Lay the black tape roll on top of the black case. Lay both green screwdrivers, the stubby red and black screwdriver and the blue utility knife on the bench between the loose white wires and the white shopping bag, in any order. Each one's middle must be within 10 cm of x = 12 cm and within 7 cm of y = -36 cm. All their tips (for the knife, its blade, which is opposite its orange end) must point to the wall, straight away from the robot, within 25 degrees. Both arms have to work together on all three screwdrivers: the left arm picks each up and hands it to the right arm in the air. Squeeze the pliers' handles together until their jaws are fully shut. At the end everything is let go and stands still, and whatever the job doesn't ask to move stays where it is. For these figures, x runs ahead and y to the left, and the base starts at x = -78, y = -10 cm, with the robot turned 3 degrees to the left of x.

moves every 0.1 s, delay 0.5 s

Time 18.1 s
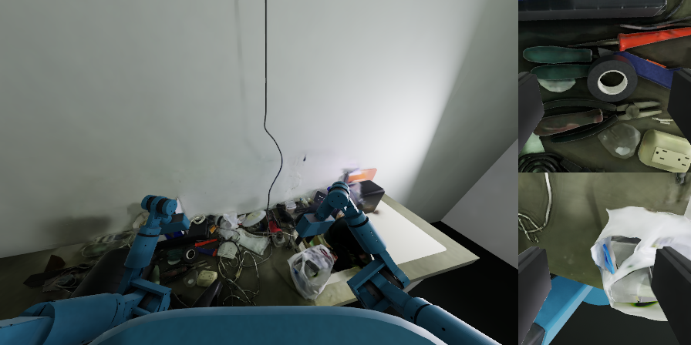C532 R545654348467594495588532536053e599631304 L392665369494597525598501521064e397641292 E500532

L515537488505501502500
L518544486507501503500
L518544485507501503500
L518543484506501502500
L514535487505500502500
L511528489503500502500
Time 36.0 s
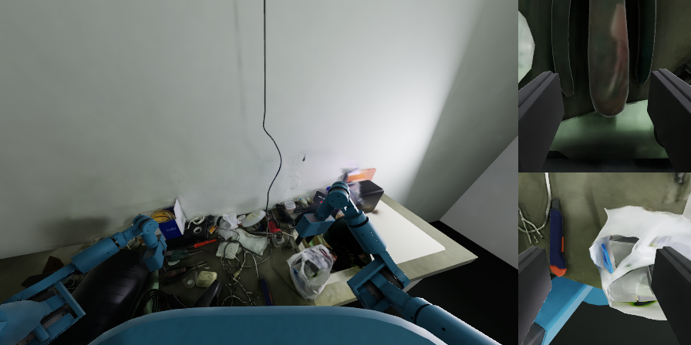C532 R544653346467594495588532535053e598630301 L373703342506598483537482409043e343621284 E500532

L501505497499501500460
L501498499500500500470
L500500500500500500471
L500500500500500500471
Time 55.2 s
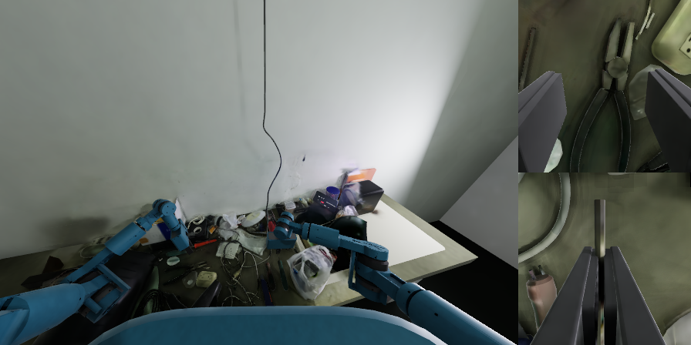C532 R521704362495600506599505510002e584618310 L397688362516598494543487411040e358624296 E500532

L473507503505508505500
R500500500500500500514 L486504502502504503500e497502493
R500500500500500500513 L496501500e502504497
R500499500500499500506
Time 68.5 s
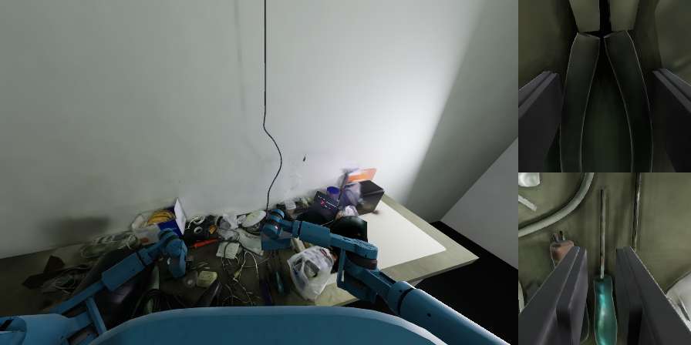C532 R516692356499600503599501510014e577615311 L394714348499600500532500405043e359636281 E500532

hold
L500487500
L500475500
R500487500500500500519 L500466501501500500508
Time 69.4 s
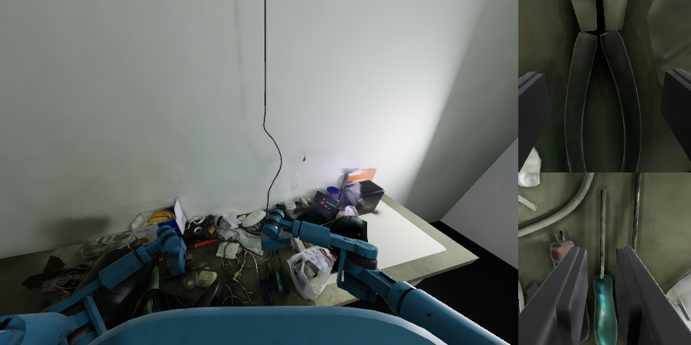C532 R516691355499600502599500510025e578614312 L394705347499600500532500405061e357634283 E500532

R499488501500500500505e497500499 L500485501
R499497501e497503497 L500496501
hold
hold
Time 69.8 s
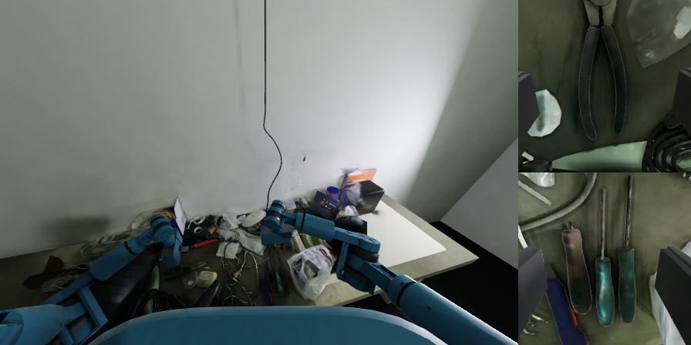C532 R516678356499600502599501510067e579610314 L395688347499600500532500405070e355630286 E500532

hold
L508501501500493500500
L517502502500487500500
L526502503500482499494
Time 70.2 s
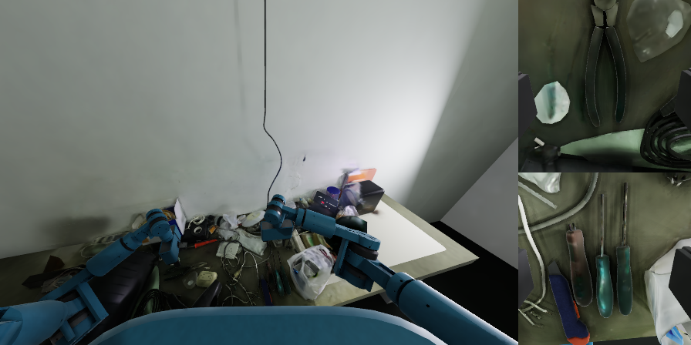C532 R516674357499600502600501510071e579609315 L395684348499600500532501405071e355629288 E500532

L531502504500478499494
L535503505500475500489
L538504505500473500490
L539504505500473499489
L539503505500472499491
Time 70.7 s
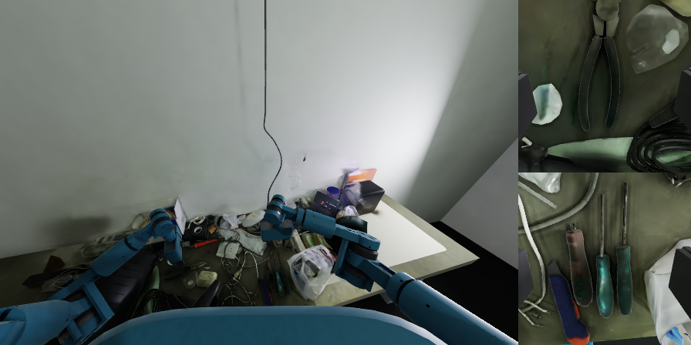C532 R516674357499600502600501510071e579609315 L400684349499600500549501413069e361631289 E500532

L539503505500472499489
L541503505500473499492
L539504505500473500490
L538504505500473500492
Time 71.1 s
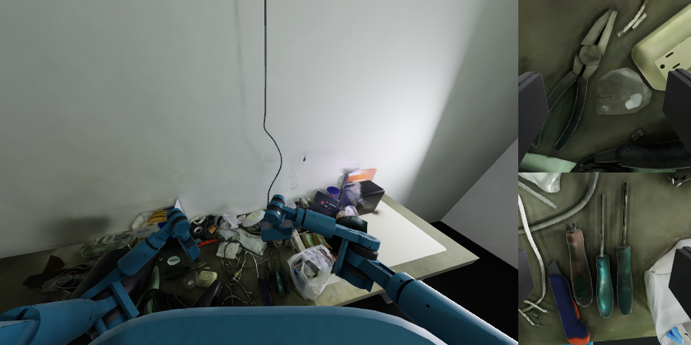C532 R516674357499600502600501510071e579609315 L415686351499600500580501441055e378637292 E500532

L534503504500477499491
L530502503500480499493
L523501502500484500494
L518501502500488500500
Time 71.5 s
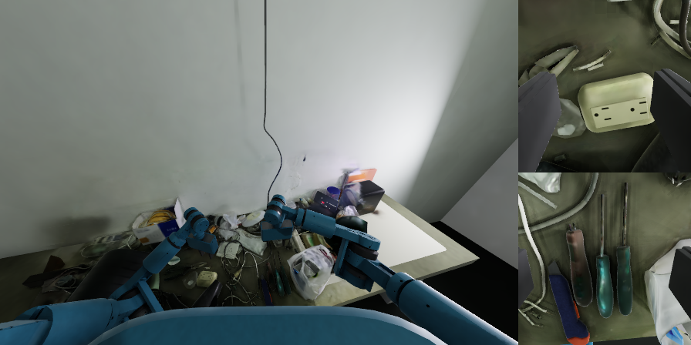C532 R516674357499600502600501510071e579609315 L431688353499600500598501481042e397640293 E500532

L510500501500494499500e503496504
L503499500e495497504
hold
hold
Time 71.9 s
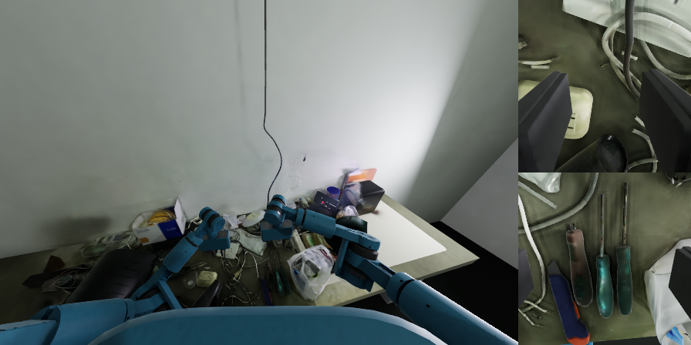C532 R516674357499600502600501510071e579609315 L443690354499600499599501513033e410640293 E500532

hold
L499506514500506500495
L498513528500513500495
L497516529500514501491
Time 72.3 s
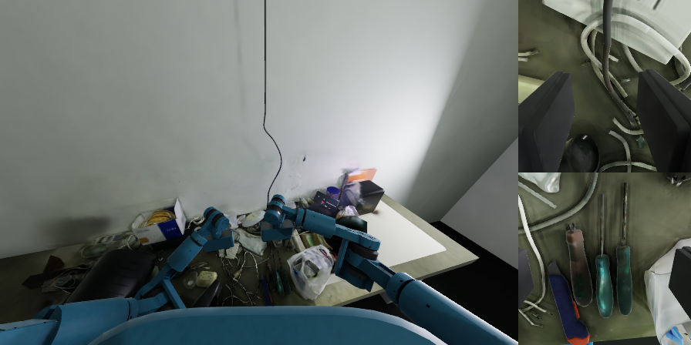C532 R516674357499600502600501510071e579609315 L446690354500600499598500519032e412639294 E500532

L496517526500512501492
L497516515500507500500e491488514
L498517505e492494507
L498515502
L499511500
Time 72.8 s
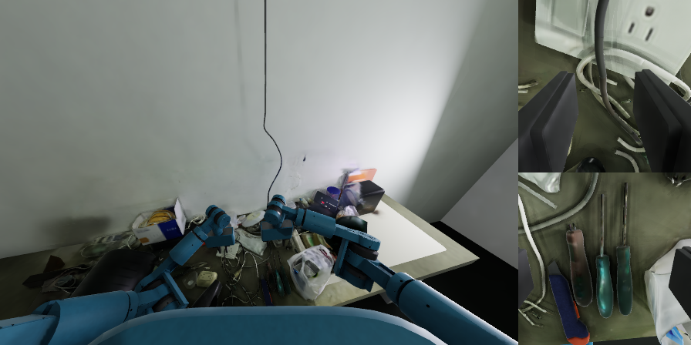C532 R516674357499600502600501510071e579609315 L446695363500600499600500504024e410635299 E500532

L500505500500500500495
L500501500500500500495
L500500500500500500491
L500500500500500500491
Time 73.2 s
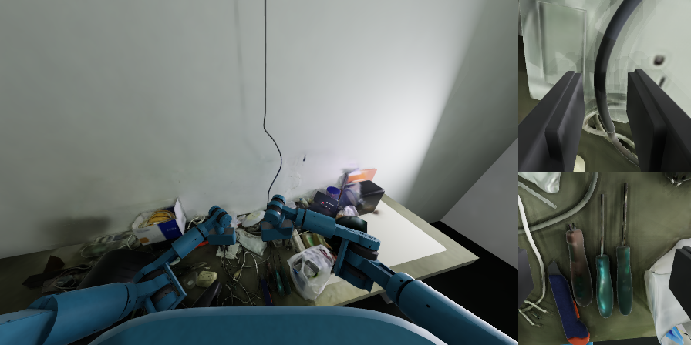C532 R516674357499600502600501510071e579609315 L445702368500600499600500497021e408632303 E500532

L500499500500500500494
L500499500500500500495
L500500500500500500495
L500500500500500500495
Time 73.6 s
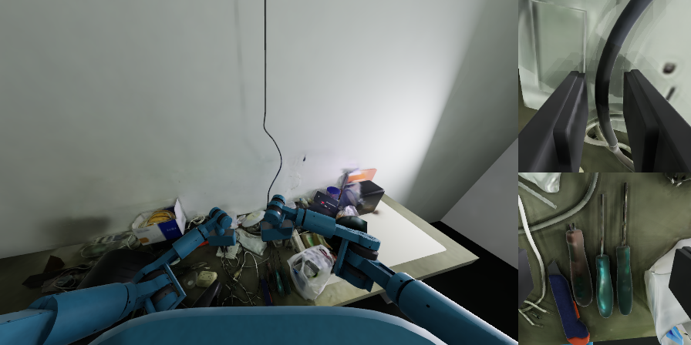C532 R516674357499600502600501510071e579609315 L445703368500600499600500497014e408632303 E500532

L500499500500500500495
L500499500500500500495
L500500500500500500505
hold
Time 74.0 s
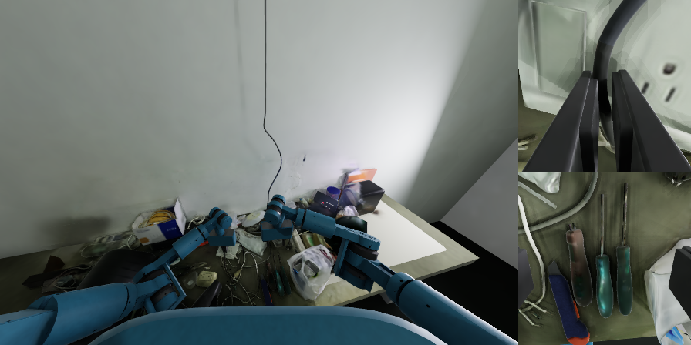C532 R516674357499600502600501510071e579609315 L445704368500600500600500497006e408632303 E500532

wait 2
L497494500
L493489500
L490492502500499500500
L487497502500497500500
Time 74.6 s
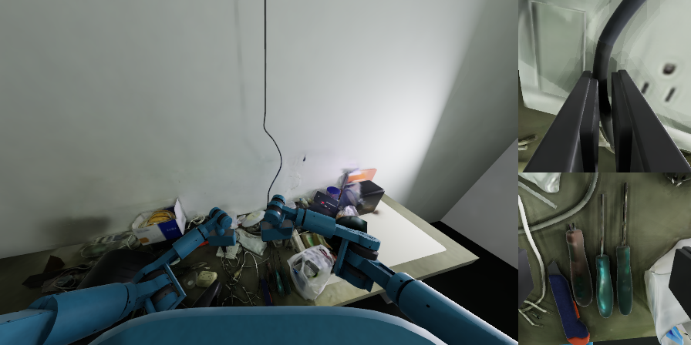C532 R516674357499600502600501510071e579609315 L445704368500600500600500497006e408632303 E500532

L485500502500497500500
L485501502500497500500e487498502
L485501502500496500500e487498502
L484502502500496500500
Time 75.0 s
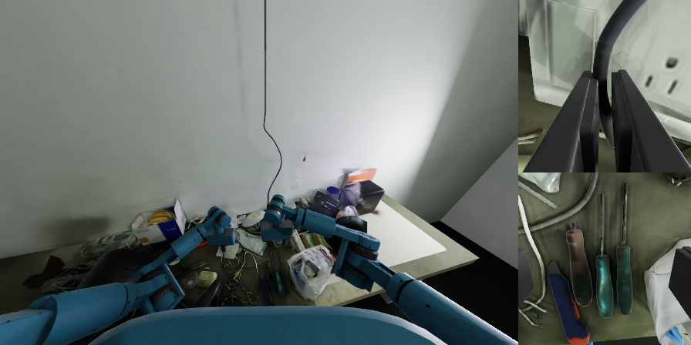C532 R516674357499600502600501510071e579609315 L443701368500600499600500498006e406632303 E500532

L487505502
L491509501
L495510500
L497509500
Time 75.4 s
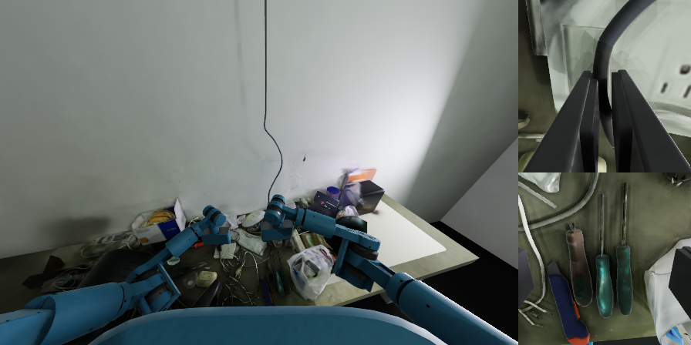C532 R516674357499600502600501510071e579609315 L436701368500600499600500503006e402632303 E500532

L498504500499499501514
L500500500500499500514
L501500500500500500506
hold
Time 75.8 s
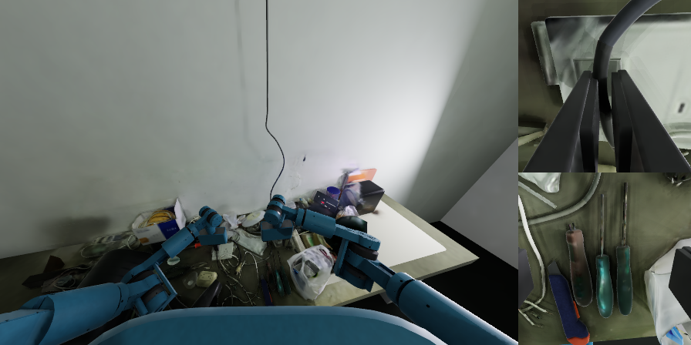C532 R516674357499600502600501510071e579609315 L432704370500600500600500505006e399632302 E500532

hold
hold
hold
hold
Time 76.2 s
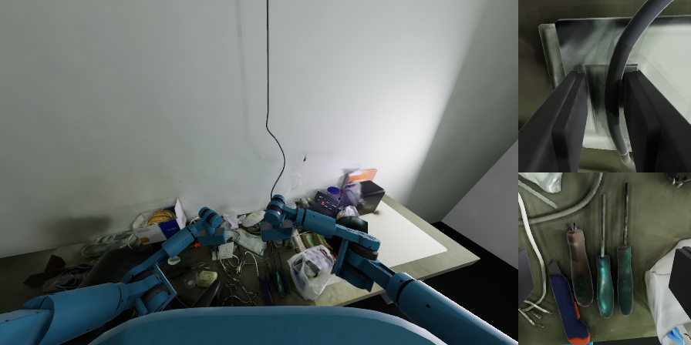C532 R515674357499600502599501510071e579609315 L431705370500600500600500506019e399632302 E500532

hold
hold
L500492499500500500507
L500483499500500500507
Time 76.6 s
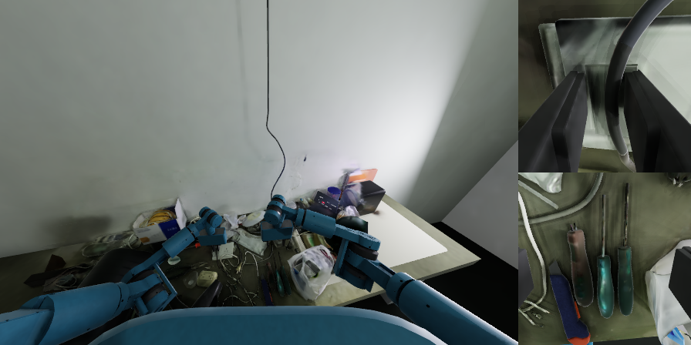C532 R516674357499600502600501510071e579609315 L431705370499600499600501506019e399632303 E500532

L500480500500501500510
L500479501500502500507
L499486501501505499500
L499493501501507500500
L498496500500508500500
L499497500500508500500
L498498501500508500500
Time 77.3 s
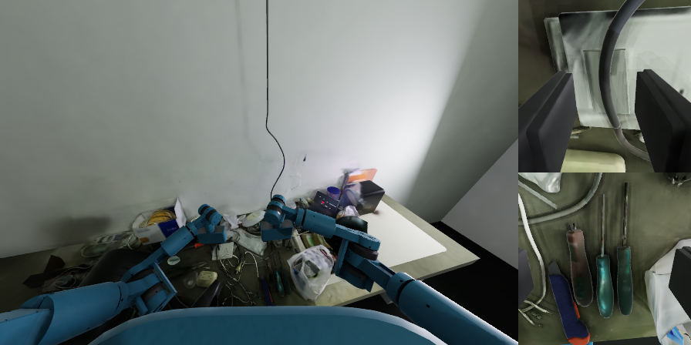C532 R516674357499600502600501510071e579609315 L432698369499600499600501504032e398631303 E500532

L498498501500509500500
L498498500500509500500
L499497500500509500500
L498497500500508500500
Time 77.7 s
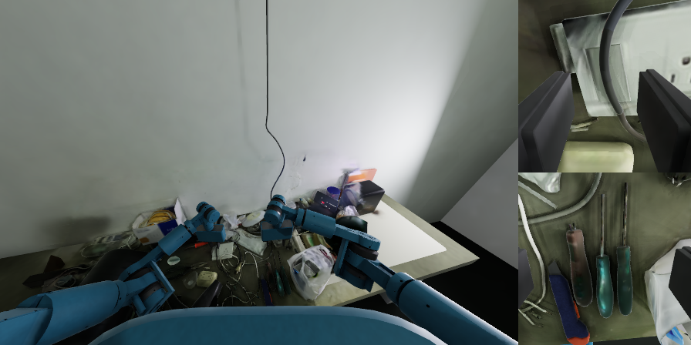C532 R516674357499600502600501510071e579609315 L431696369500600499600500492032e396630304 E500532

L498498500500508500500
L498498501500508500500
L499498501500509500500
L499498500500509500500
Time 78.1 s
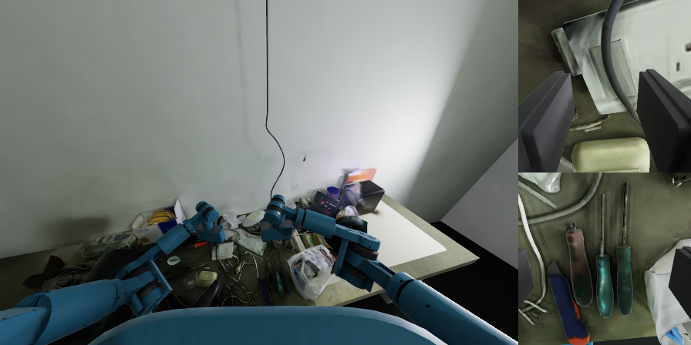C532 R516674357499600502600501510071e579609315 L431695369499600499598500478032e394629305 E500532

L498498500500508500500
L498498501500508500500
L498497500500508500500
L498497500500508500500
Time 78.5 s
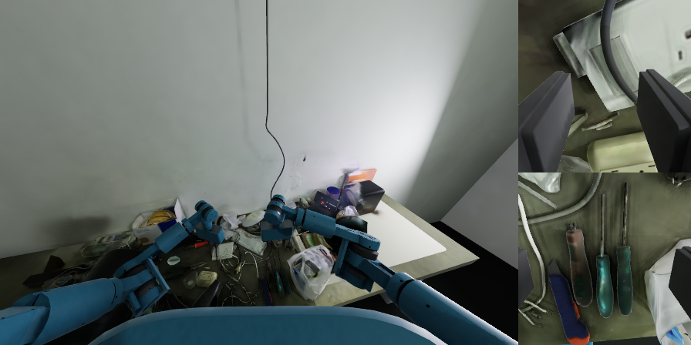C532 R516674357499600502600501510071e579609315 L430694369499600499594500466032e392628306 E500532

L499498500500509500500
L499498500500508501500
L498498501501508500500
L498498501501509500500
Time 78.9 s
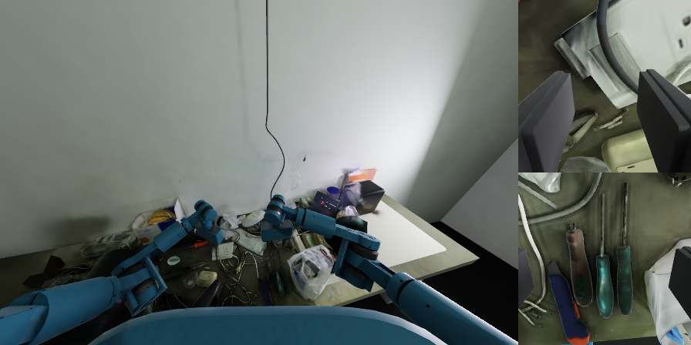C532 R516674357499600502600501510071e579609315 L430693369500600499589500454032e391627307 E500532

L498498500500508500500
L499498500500508500500
L499498500500508500500
L499498500500508500500
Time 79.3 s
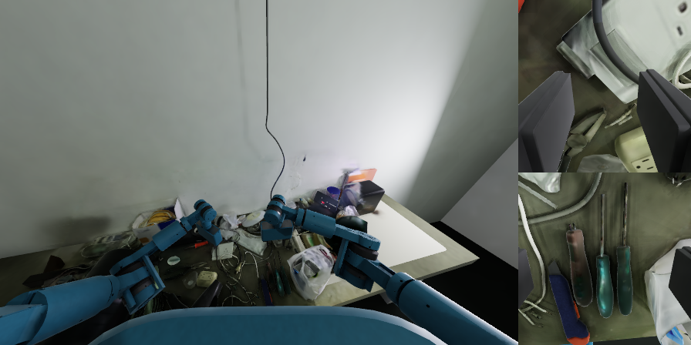C532 R516674357499600502600501510071e579609315 L429692370499600500582500442032e389626307 E500532

L498497500500508500500
L498497500500508500500
L499498501500508500500
L498498501500508500500
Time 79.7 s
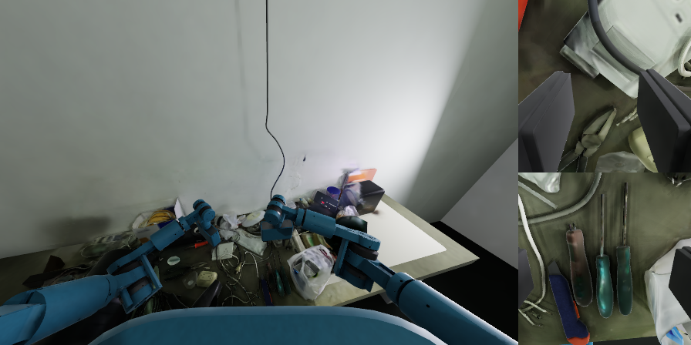C532 R516674357499600502600501510071e579609315 L429692369499600499574500432032e387625308 E500532

L498498500500508500500
L498498500500508500500
L499498500500508500500
L499498500500508500500
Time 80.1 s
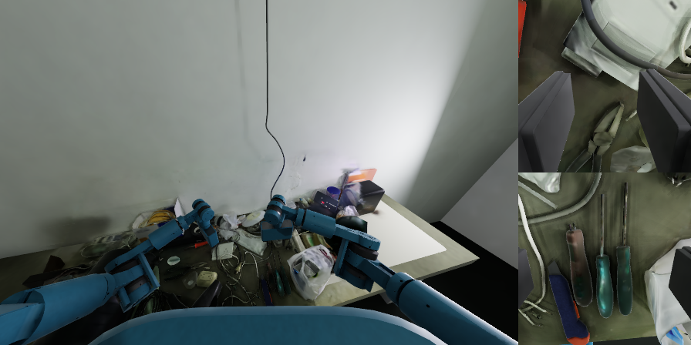C532 R516674357499600502600501510071e579609315 L428691369499600500564500423032e385624308 E500532

L498498500500508500500
L498497501500508500500
L499497501500508500500
L499498500500508500500e500500500
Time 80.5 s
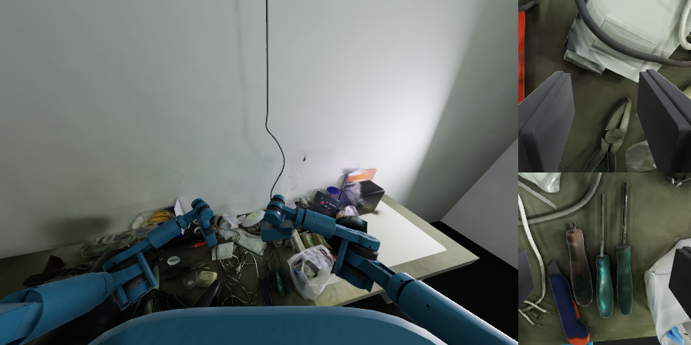C532 R516674357499600502600501510071e579609315 L428691369499600499554500416032e384623309 E500532

L499498500500508500500e500501499
L499498500500507500500
L499498500500508500500
L499498501500508500500
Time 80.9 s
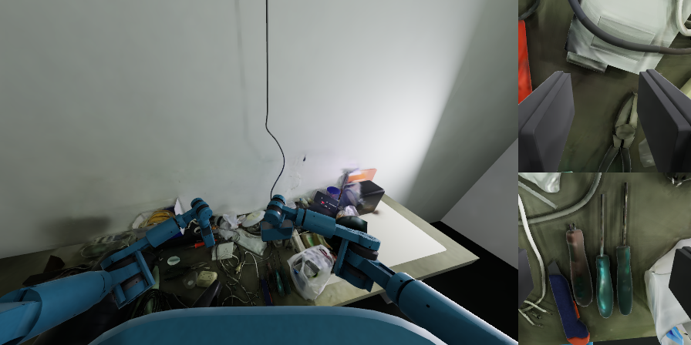C532 R516674357499600502600501510071e579609315 L427690369499600499543500410032e383622310 E500532

L498498500500508500500
L498498500501508500500
L498498501501507500500
L499498500500507500500
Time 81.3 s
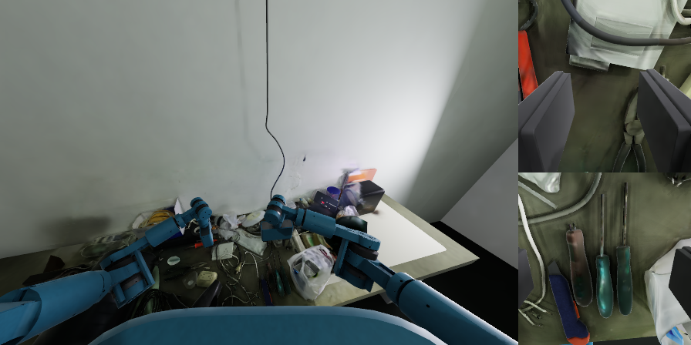C532 R516674357499600502600501510071e579609315 L427689369499600499531500405032e382621310 E500532

L499498500500508500500
L499498500500505500500
Le504503499
Le505503498
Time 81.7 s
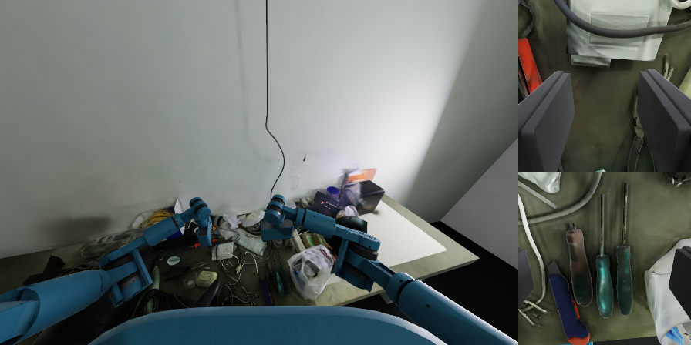C532 R516674357499600502600501510071e579609315 L426689369499600500520500402032e380620310 E500532

hold
hold
hold
L497513503500500500516
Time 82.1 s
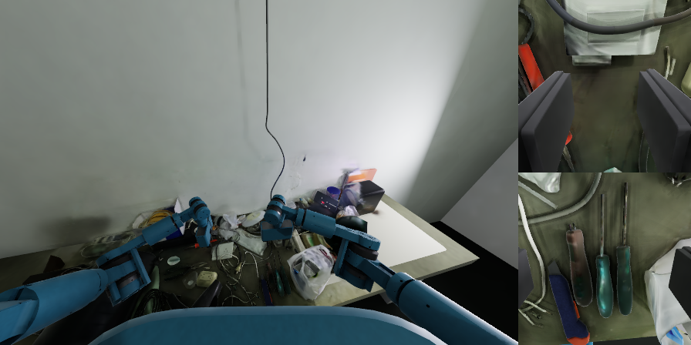C532 R516674357499600502600501510071e579609315 L426688370499600500513501401032e379620311 E500532

L493526505500501500516
L491535504499501500518
L491540505500501500512
L495537502
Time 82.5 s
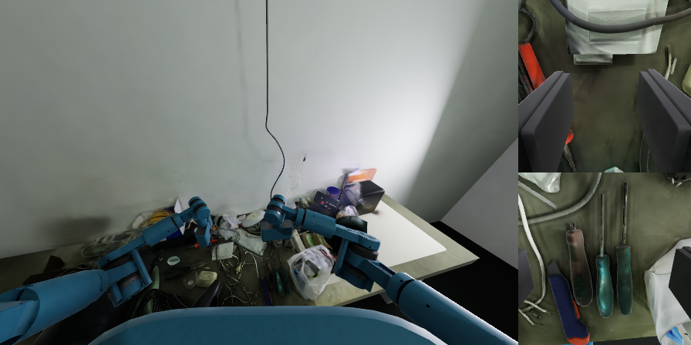C532 R516674357499600502600501510071e579609315 L426688370499600500513500401032e380621310 E500532

L498533499
L500524499
L501517499
L501509499499500500495
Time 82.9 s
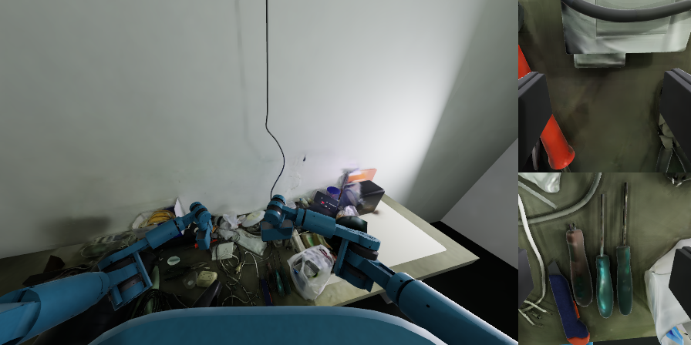C532 R516674357499600502600501510071e579609315 L423702372500600501511501401060e381623309 E500532

L500501499499500500495
L500499500500500500493
L500500500500500500493e503503498
L500500500500500500493
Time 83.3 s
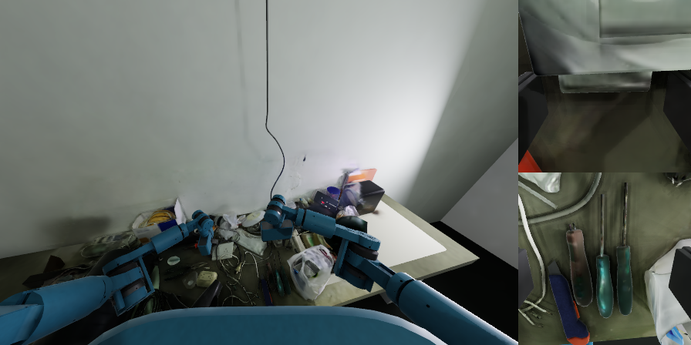C532 R516674357499600502600501510071e579609315 L422713372500600501511501401060e384625307 E500532

L501500499500500500493
L500500500500500500493
L499500500500500500493
L500499500500500501493
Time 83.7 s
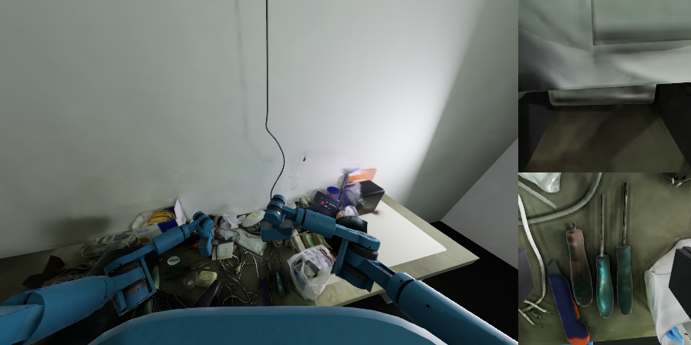C532 R516674357499600502600501510071e579609315 L422714372499600500511500401051e385625307 E500532

L500499500500500500493
L500499500500500500493
L499500500500500501495
L501500500500500500495
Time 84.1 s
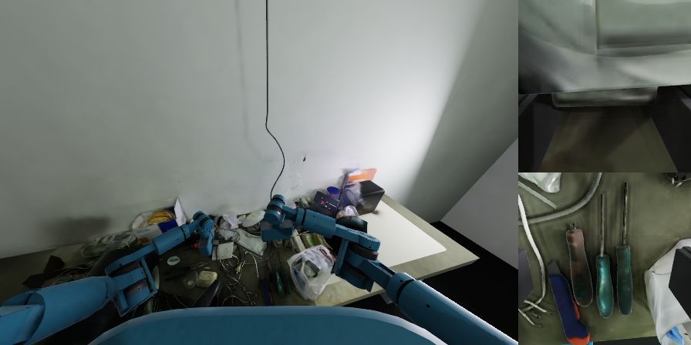C532 R516674357499600502600501510071e579609315 L422714372500600500511500401042e386626307 E500532

L500499500500500500506
hold
hold
hold
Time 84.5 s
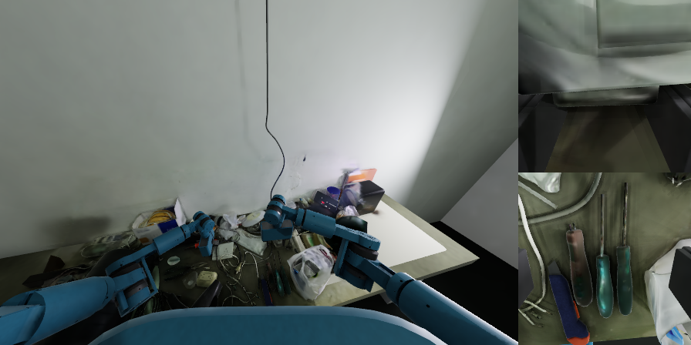C532 R516674357499600502600501510071e579609315 L422714372499600500511500401040e386626307 E500532

L502500502500502500500
L504500505500505500500
L506500507500507500500
L508499509500508500500
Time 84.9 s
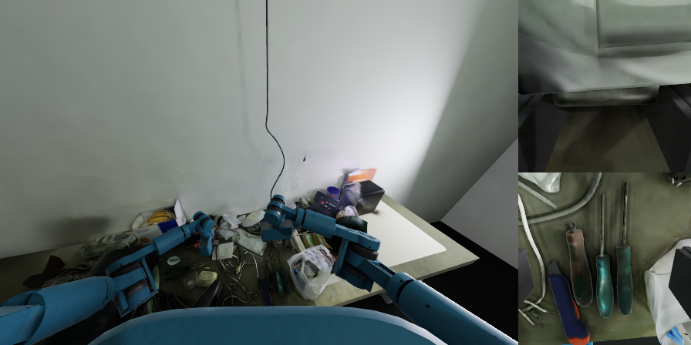C532 R516674357499600502600501510071e579609315 L422714372499600500511500401040e386626307 E500532

L510499509500509500500
L510498510500510500500
L500500500500500500500 B500500500
L500500500500500500500 B500500500
L505502505500507499500
